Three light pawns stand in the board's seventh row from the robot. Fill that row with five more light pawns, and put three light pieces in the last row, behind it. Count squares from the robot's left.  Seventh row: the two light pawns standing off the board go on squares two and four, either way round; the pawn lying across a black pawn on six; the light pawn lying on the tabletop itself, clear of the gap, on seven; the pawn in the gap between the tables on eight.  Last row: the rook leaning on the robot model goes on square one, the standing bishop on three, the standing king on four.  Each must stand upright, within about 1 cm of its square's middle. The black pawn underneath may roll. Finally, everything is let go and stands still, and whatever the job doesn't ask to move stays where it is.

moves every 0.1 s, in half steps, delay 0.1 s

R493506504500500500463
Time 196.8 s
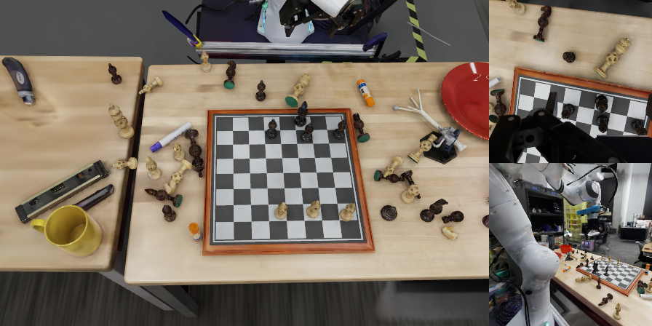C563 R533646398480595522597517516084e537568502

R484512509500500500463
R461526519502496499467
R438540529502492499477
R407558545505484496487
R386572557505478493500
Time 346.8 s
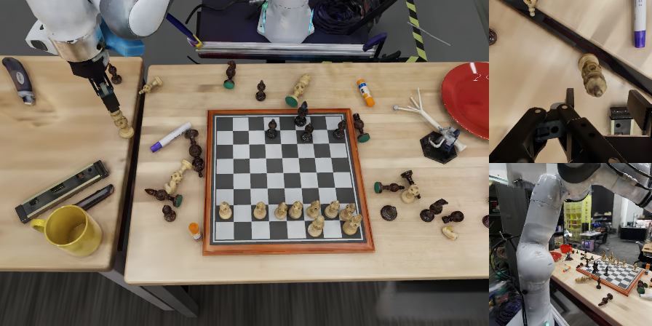C563 R427678378501600501552500414054e516579450

R499570498
R500558497
R502538496
R502526496
R502514496
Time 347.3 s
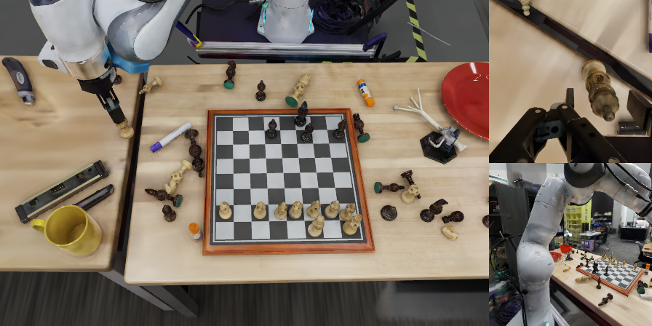C563 R427689378501600502552501414054e515582446

R502508496
R502506496
R502506496
R504504499
R506502500
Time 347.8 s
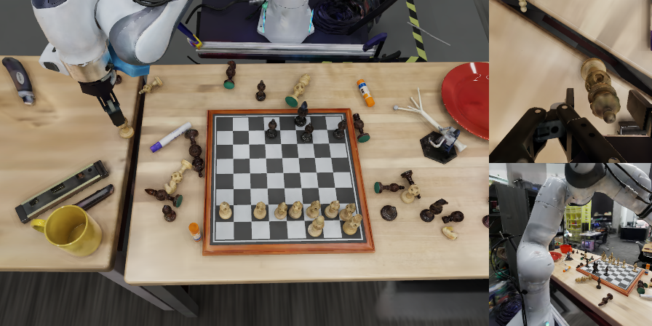C563 R426690377500600501552501414054e515582445

R506498500497500500460
R504494502499500498460
R504492502499500498460
R504494502499500498460
R504498502500500500469
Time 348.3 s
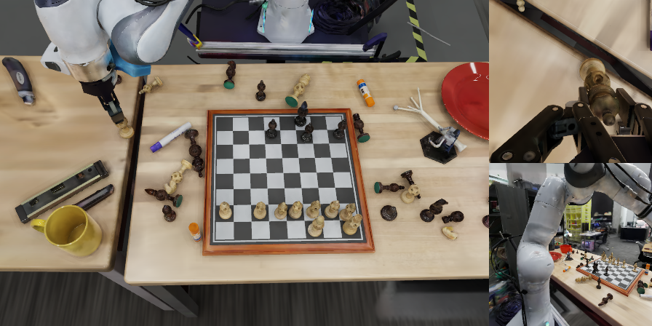C563 R426691377500600500552500414029e515582446

R501500502502500499473
R500502500502500499473
R500502500502500499473
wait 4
R498492501
R499480498
R512462490
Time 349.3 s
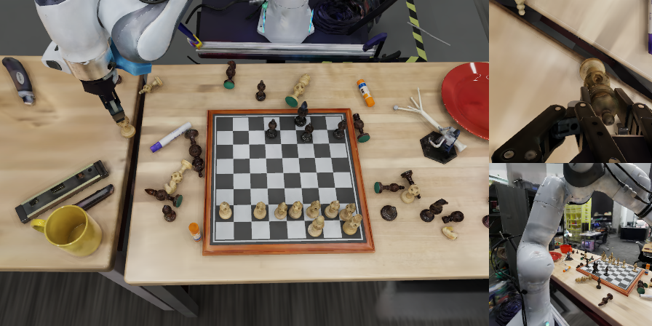C563 R427690378501600500552500414027e515581447

R527446480
R563442460
R591442444
R621446429504502505490
R639450422504504505490
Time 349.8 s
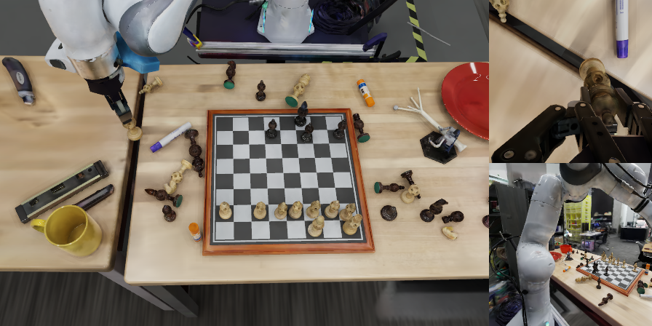C563 R436683370502600499553498415027e518579449

R645450424504504505490
R645448427504506505490
R641444431504506505490
R635440430504506505490
R631436429504506505490
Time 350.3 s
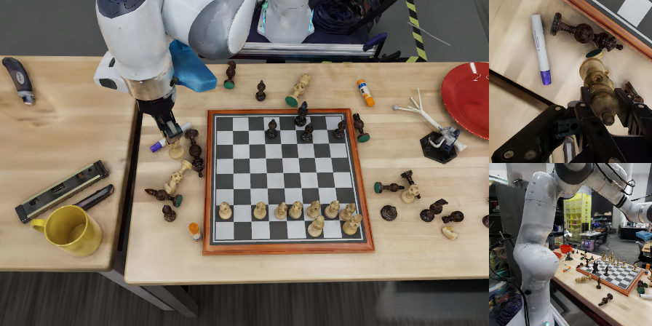C563 R465674353502600499554498416027e526576452

R628434426504506505490
R626434423504506507490
R624436421504506507490
R625440418504506507490
R624446414505506509490
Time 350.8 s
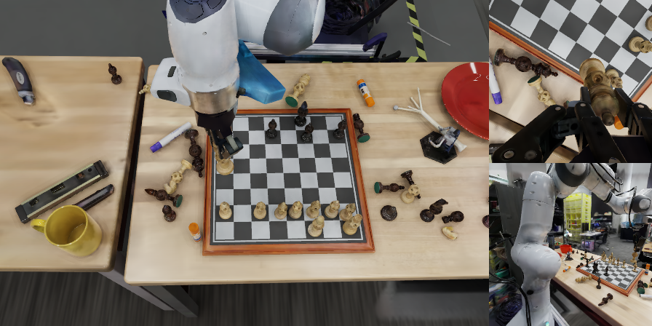C563 R493661338504600498554496416027e531576451

R623458407505506509490
R623468401505506509490
R619498402505508509490
R613522405505508509490
R588554421504508507490
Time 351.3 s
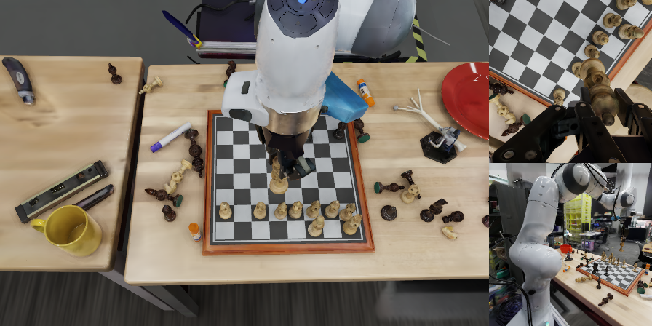C563 R520653323503600498554497416027e537580444

R565576435504508507490
R537580453502508506490
R520574462501508504490
R510554471498506504490
R506538476497506503490
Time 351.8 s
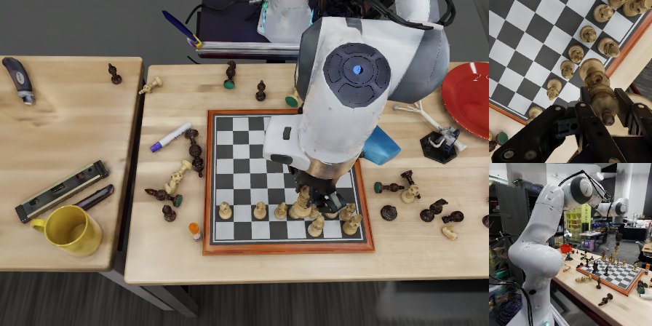C563 R530666316501600502554501416027e541587435

R504520481496506501490
R504510483496506501490
R504508486497506503490
R504506486497506503490
R504506486497506503490
R504506486497506503490
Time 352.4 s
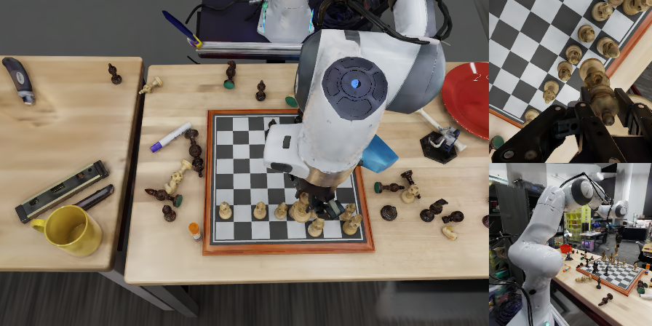C563 R531668315501600502554501416027e541588433

R504508489497506503490
R504506492
R502504493
hold
R496498498
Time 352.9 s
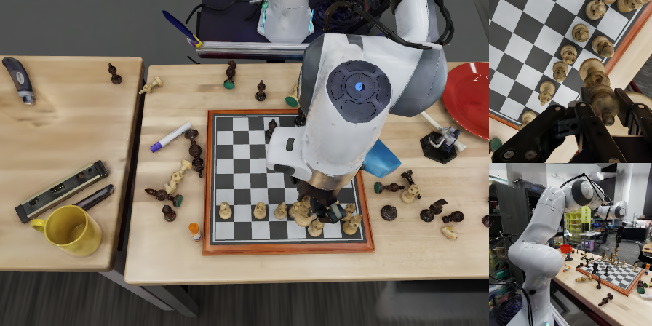C563 R532669314501600500552500414027e542589433

R494498500
R496498501
hold
hold
hold
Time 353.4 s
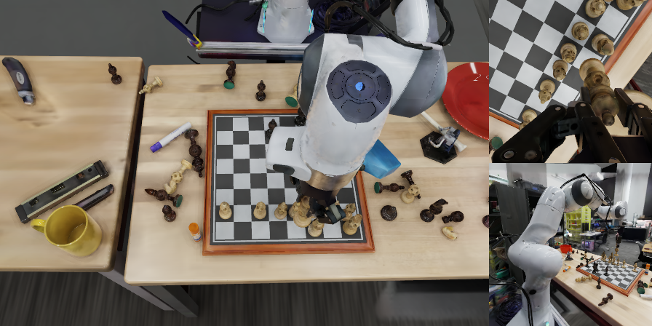C563 R531669313500600500551500414027e542589432

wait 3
R498508501
R498516501
R497538500500498503490
R497554500
R497550503
R498550504
R497542505500498503490
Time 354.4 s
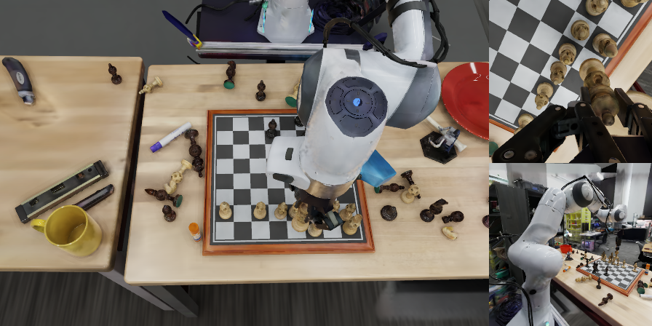C563 R531676312499600500551501414027e543590431

R498538507
R498532507
R498522507
R500518506
R501518507
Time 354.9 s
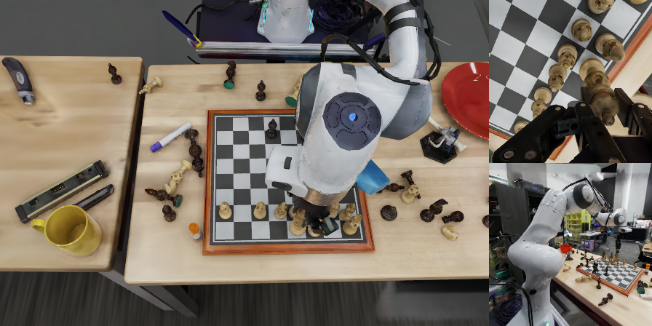C563 R531682312498600500551501414027e543592430

R501520507
R501520507
R501520507
R501518507
R501512507
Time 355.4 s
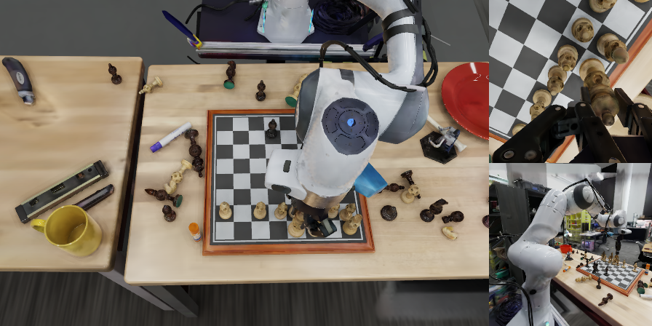C563 R530685312498600500551502414027e543592429

R502508506
R504504507
R504504507
R504504507
R502504506
R504502507
R502502509
R502502509
R504502507
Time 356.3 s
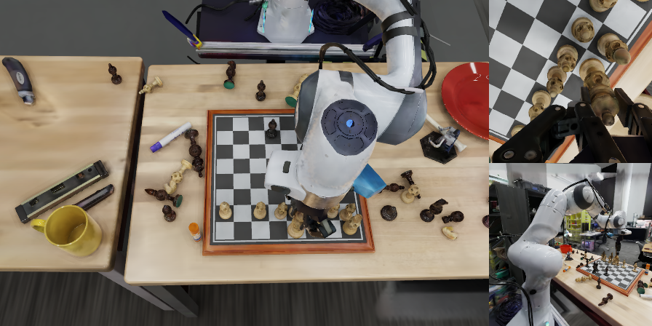C563 R530686312498600500551501414027e543592429

R502502506
R501502507
R500502506
R498502504
R498502504
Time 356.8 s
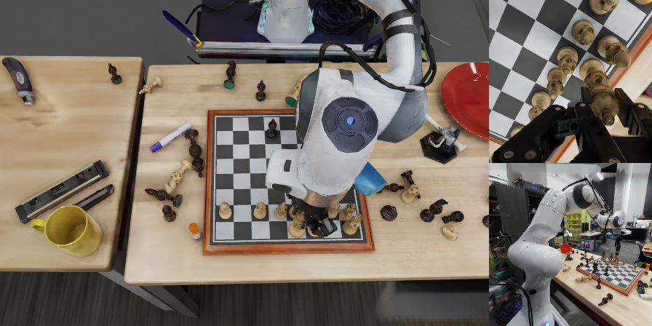C563 R531686313498600499552501414027e543592430

R498502504
R498502504501500502514
R498502504501500502514
R497502503501500502514
R497498500498500501507
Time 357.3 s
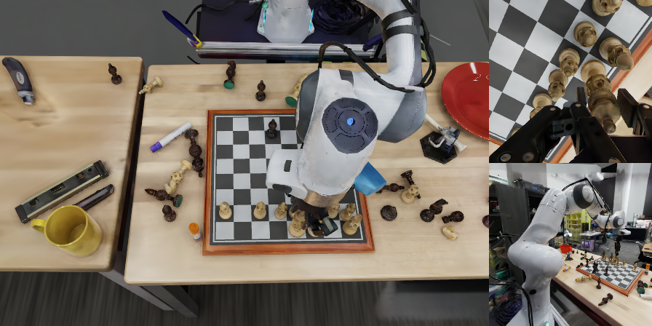C563 R531687314498600500552502415038e543592430

R496490493
R498488491
R498490491
R498492494
R499496496
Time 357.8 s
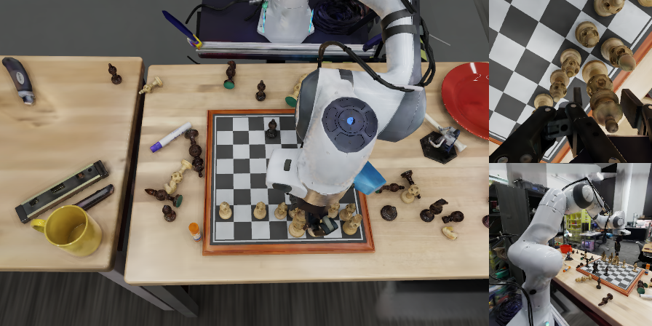C563 R531687314497600500552501415041e543591430

hold
hold
R499490498
R499480498
R500448500
R500420500
